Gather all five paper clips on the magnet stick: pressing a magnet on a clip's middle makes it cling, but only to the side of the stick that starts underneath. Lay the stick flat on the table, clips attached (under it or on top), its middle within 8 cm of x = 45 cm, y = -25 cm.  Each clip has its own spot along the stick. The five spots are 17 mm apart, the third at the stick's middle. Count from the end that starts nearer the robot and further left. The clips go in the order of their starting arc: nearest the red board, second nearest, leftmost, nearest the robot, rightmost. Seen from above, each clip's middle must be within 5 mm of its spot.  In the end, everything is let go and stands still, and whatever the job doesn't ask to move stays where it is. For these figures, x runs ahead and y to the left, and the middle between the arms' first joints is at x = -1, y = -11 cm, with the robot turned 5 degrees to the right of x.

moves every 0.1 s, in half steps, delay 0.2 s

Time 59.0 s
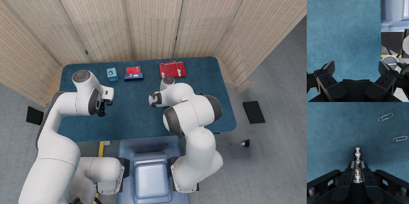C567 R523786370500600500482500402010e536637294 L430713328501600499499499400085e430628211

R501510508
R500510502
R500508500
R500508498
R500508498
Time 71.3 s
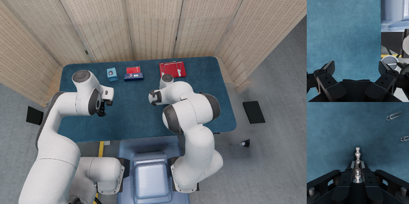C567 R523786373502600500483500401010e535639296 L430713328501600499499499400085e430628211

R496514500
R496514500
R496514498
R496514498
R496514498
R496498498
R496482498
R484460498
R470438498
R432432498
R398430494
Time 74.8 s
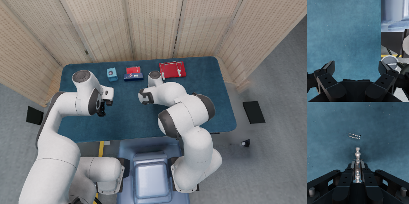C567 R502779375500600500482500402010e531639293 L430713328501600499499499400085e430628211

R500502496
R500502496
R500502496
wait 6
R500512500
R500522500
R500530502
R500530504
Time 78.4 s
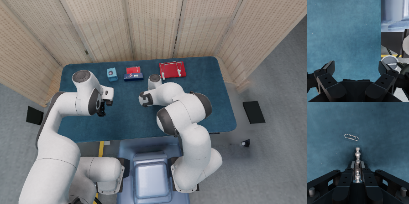C567 R503786374500600501482501402010e530641296 L430713328501600499499499400085e430628211

R565434496
R600432490
R611448483
R606468473
R575486467
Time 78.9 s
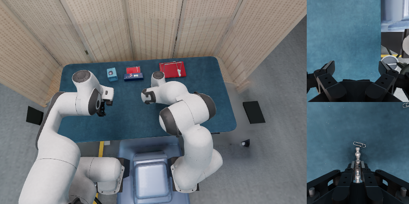C567 R512780378500600502482502402010e533639295 L430713328501600499499499400085e430628211

R542496467
R517494472
R505488476
R500486482
R500484484
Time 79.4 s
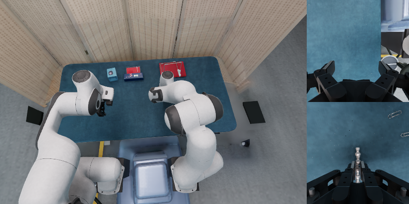C567 R522781376501600500482500402010e537637295 L430713328501600499499499400085e430628211

R500484484
R500484484
R500484484
R500484484
R499486488
R499490494
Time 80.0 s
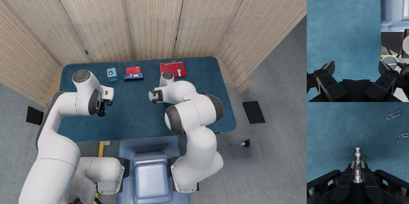C567 R522780374501600500482500402010e538637294 L430713328501600499499499400085e430628211

R500496498
hold
R502504502
R502506504
R500506504
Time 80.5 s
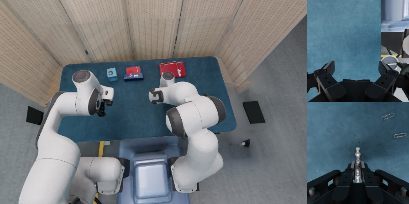C567 R522779373500600500482500402010e538635292 L430713328501600499499499400085e430628211

R500506504
R500506504
R500506504
R500506504
R500506504
R500506504
R500506504
R500504504
R497502506
R497500506
R497498508
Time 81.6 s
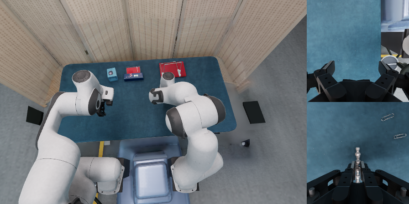C567 R522779373500600500482500402010e538635292 L430713328501600499499499400085e430628211

R497498506
hold
hold
hold
hold
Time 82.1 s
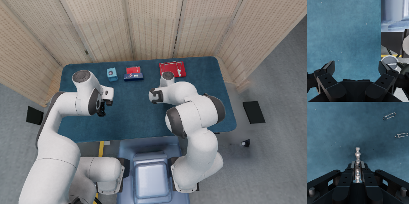C567 R522779374500600500482500402010e538636292 L430713328501600499499499400085e430628211

R500504496498516500490
R499508494498530498490
R499514494498538498490
R499518494498538496490
R498516496498530498490
R500516498500524498490
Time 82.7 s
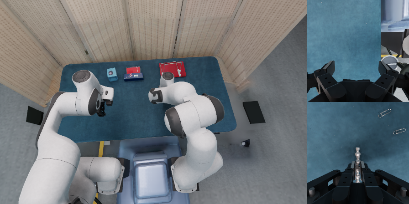C567 R522781373500600499469499405010e537636293 L430713328501600499499499400085e430628211

R502516500500518498490
R502514502502514498490
R502512502502510498490
R500508502502506498490
R500504502
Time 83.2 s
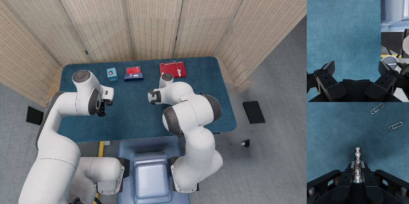C567 R522784372501600499461499408010e535638294 L430713328501600499499499400085e430628211

hold
hold
R502500502502506500490
hold
hold
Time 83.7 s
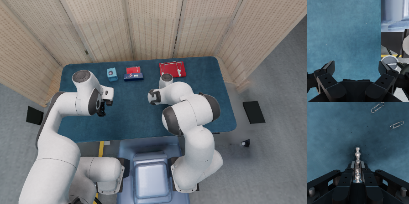C567 R522784373501600499460500408010e535638294 L430713328501600499499499400085e430628211

hold
hold
hold
R500502498
R500506498
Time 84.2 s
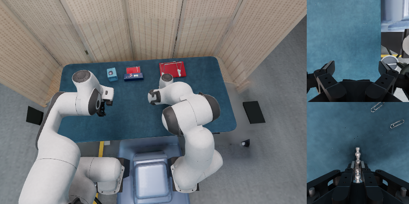C567 R522784373501600499459500409010e535638295 L430713328501600499499499400085e430628211

R500508498
R500510498
R500508498
R498506498
R498504500
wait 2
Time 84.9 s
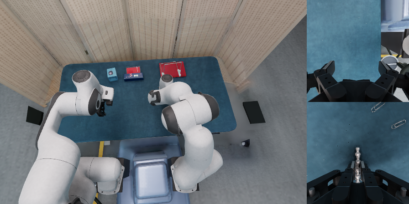C567 R522786373502600499458500409010e534639295 L430713328501600499499499400085e430628211

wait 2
R496502498
R496504498
R496504498
R498504498
R500504498
R500504498
R500504498
R500504498
R500504498
R500504498
R500504498
R500504498
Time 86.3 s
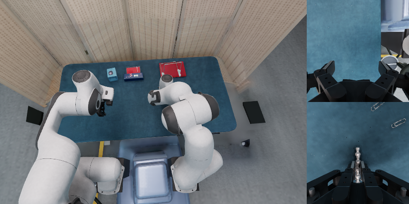C567 R522786373501600500458500409010e534639295 L430713328501600499499499400085e430628211

R500500498
R500498500
hold
R500496500
R500494500
R500492500
R500488500
R500486500
R500480500
R500476500
R500476500
R500476498
R500476498
R500476498
R500476498
R500476498
R500478498
R500480498
R502484498
R504492498
R506498497
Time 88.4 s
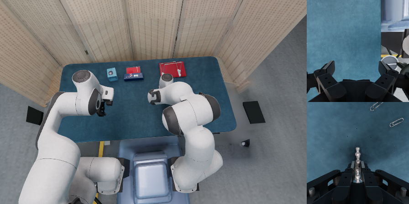C567 R521783373500600499458500409010e535638294 L430713328501600499499499400085e430628211

R506504497
R506506497
R504506497
R502506496
R500506496
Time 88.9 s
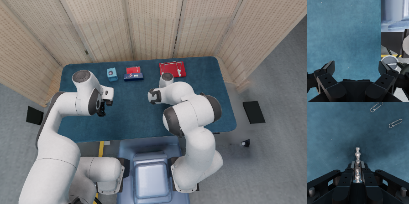C567 R522782373501600499458500409010e535637293 L430713328501600499499499400085e430628211

R500504498
hold
hold
R500502504
R500502504
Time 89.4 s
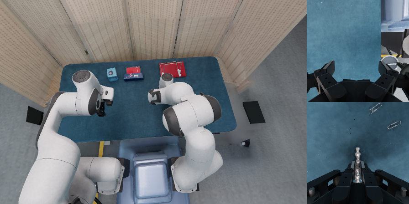C567 R522783372501600499459499409010e535637293 L430713328501600499499499400085e430628211

R500502504
R500502504
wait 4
R523490497500496498490
R545476493500492498490
R582476488500486498490
R609476479500480500490
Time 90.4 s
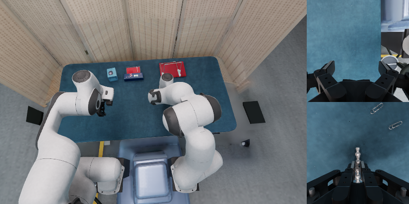C567 R524782373502600499460500408010e536637293 L430713328501600499499499400085e430628211

R610484475500480502490
R600492474500482504490
R567500478500486504490
R538506482500488504490
R511508489500492504490
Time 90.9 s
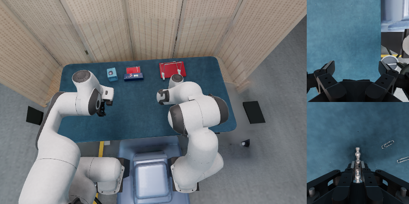C567 R543783371504600499468501405010e541636293 L430713328501600499499499400085e430628211

R497512494500494504490
R492512497500496504490
R494514499
R498512500
R500510502
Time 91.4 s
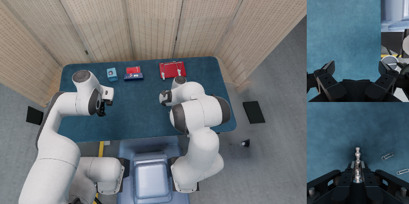C567 R544785369504600499471501404010e542636294 L430713328501600499499499400085e430628211

R500506502
R498504502
R498504502
R498504502
R498502502
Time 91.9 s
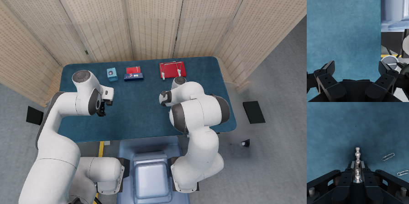C567 R544786369504600499471501404010e542636294 L430713328501600499499499400085e430628211

hold
hold
hold
hold
hold
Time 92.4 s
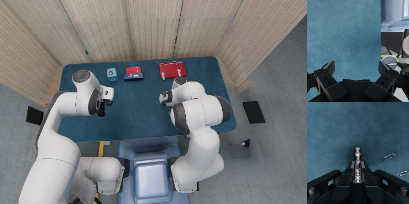C567 R544786369503600499472500404010e543636295 L430713328501600499499499400085e430628211

hold
R498498502
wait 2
R498498502500502502520
R498498502500502502520
R498498502500502502520
R498498502500500502512
R496498502
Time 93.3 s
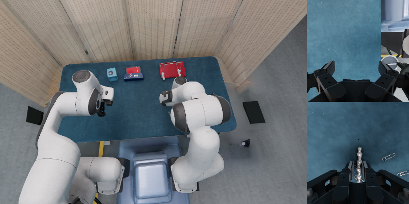C567 R544786369503600500472500404030e543636295 L430713328501600499499499400085e430628211

R498498502
R498498502
hold
hold
hold
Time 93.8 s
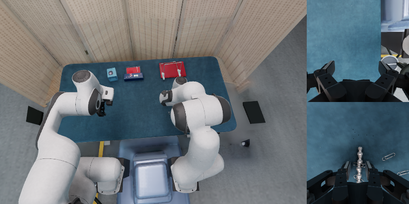C567 R544786369502600500472500404030e543636295 L430713328501600499499499400085e430628211

hold
R500492502
R500488500
R500478500
R500470498
R498464496494490503500
R497458494487478507500
R486454496478462512500
R476452501474448519500
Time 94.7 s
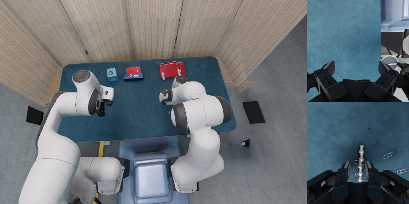C567 R544784370501600499475499403030e544636294 L430713328501600499499499400085e430628211

R465456508473440525500
R458464511473438527500
R454476513474438529495
R452488514474438531495
R451504518474438535494
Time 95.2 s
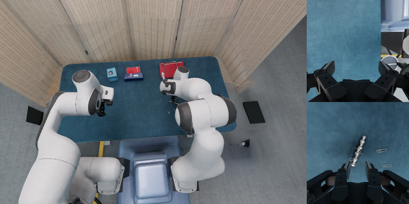C567 R537775370490597480515481403030e548636295 L430713328501600499499499400085e430628211

R451514520475438537500
R453522523477440540500
R453526523477442542500
R455530523479442544500
R455532523480444546500
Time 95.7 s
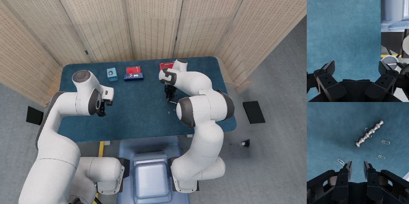C567 R527773371479589460557478421024e550643303 L430713328501600499499499400085e430628211

R461536523482450546500
R467538520485454544500
R478538517486464537500
R486536514488470531500
R495530509492482519500
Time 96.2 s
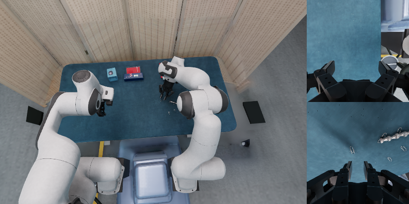C567 R519777374470577444584494447024e553655314 L430713328501600499499499400085e430628211

R499524506493488511500
R504516502496494503500
R504510500
R506506501
R506504499
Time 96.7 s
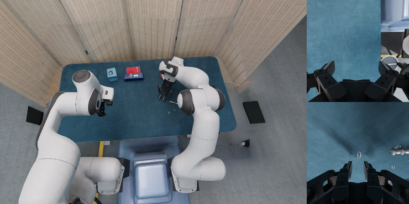C567 R517781375467572440589502454024e555662319 L430713328501600499499499400085e430628211

R508506497495500495500
R509506495495500495500
R508508497497500496500
R508508499
R506506501
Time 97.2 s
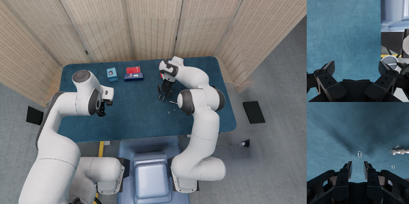C567 R517780375467572439589502454024e555663319 L430713328501600499499499400085e430628211

R506504501
R506502501
R506500499
R504500498
hold
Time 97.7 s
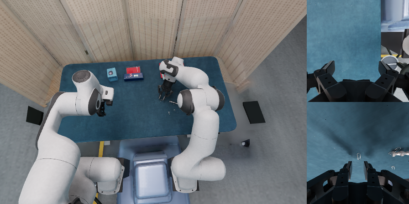C567 R518781375467572438589501454024e555664320 L430713328501600499499499400085e430628211

hold
hold
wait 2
R498506498500500500491
R496512498500500500491
R498512498500500500491
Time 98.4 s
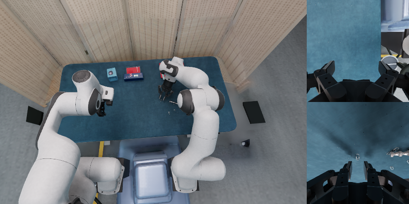C567 R518781375468572438589500454024e555664320 L430713328501600499499499400085e430628211

R498518498
R498522500
R498522502
R498522504
R497522506
